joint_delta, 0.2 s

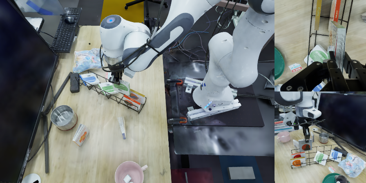R joints 18 -6 -16 -141 0 136 20, 471 15 215, -1 3 -100, 34 94 2, 19. Camera 367 506 972, 2 -50 -87, -100 -3 0

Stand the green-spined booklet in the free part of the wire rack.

R489490498484479509552481
